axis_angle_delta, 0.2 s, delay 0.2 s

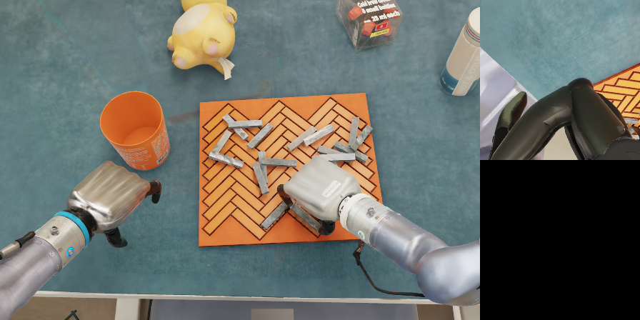R 301 -44 28, -32 27 -91, 65 76 0, 61, tips -37 89 119, -51 138 131, -52 80 88, -62 79 67, -76 79 55. L 264 219 90, -17 -29 -94, 86 -51 0, 72, tips 23 83 127, 39 143 134, 41 76 89, 54 80 72, 68 78 57. Camera -3 -3 862, 44 8 -90, 5 -100 -6

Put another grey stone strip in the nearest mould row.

right position: -0.1 0.0 -0.4; rotation: 0.43 -0.30 0.85 0.2; gripper: 4.2; thumb: 0.0 0.0 0.0
left position: 0.0 0.0 0.0; rotation: 0.32 0.33 0.89 0.1; gripper: 7.7
